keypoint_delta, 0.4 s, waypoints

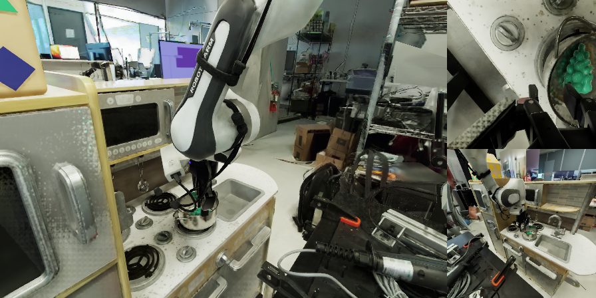R -45 376 517, -3 100 5, -34 -6 94, 30. Camera 549, 1 36 93, 100 -3 0

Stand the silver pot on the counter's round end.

R497536502500500508504500500
